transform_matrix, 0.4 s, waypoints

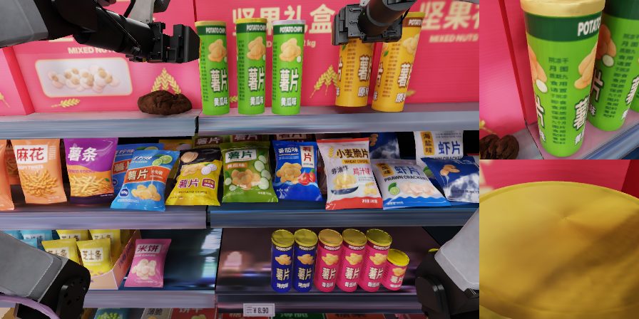R 400 -249 442, 95 -9 -29, -8 -100 3, 68. L 328 139 426, 85 -49 -21, -50 -87 0, 92. Camera -238 -4 427, 92 4 -40, 3 -100 -3
right matrix: 0.295 -0.082 0.952 0.400 0.003 -0.996 -0.087 -0.249 0.955 0.029 -0.294 0.442; gripper: 0.068
left matrix: 0.183 -0.501 0.846 0.328 -0.104 -0.866 -0.490 0.139 0.978 0.002 -0.210 0.426; gripper: 0.092

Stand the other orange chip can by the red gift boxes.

right matrix: 0.152 0.004 0.988 0.420 0.005 -1.000 0.003 -0.242 0.988 0.005 -0.152 0.443; gripper: 0.061
left matrix: 0.183 -0.501 0.846 0.328 -0.104 -0.865 -0.490 0.139 0.978 0.002 -0.210 0.426; gripper: 0.093
